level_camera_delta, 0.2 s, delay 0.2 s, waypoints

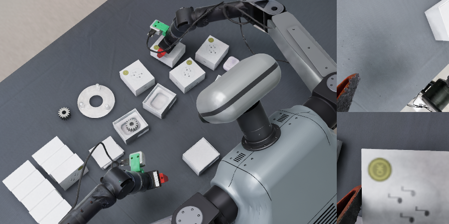R -9 1327 902, -28 94 19, 56 0 83, 88. L -53 1258 353, 33 91 27, 92 -37 13, 91. Camera 1390, 0 90 43, 100 0 0

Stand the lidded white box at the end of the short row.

R494361457498485499459 L500500500500500500501
